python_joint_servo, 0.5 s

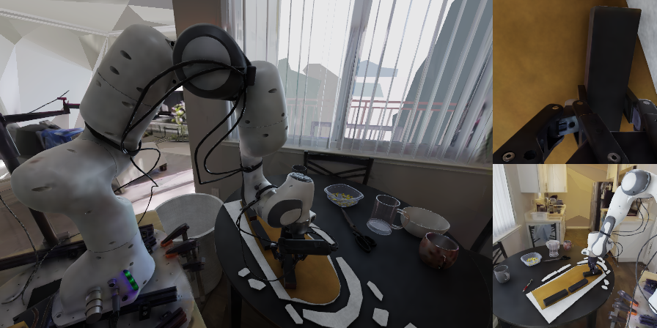R joints -32 39 9 -130 -23 165 -56, 465 -171 27, -3 0 -100, -81 58 3, 37. Camera 57 -507 627, 52 76 -39, 83 -56 0
arm.servo_j([-0.565, 0.689, 0.151, -2.266, -0.408, 2.887, -0.984])
arm.gripper.move(0.037)

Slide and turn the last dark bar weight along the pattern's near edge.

arm.servo_j([-0.638, 0.668, 0.173, -2.335, -0.584, 2.952, -1.259])
arm.gripper.move(0.000)
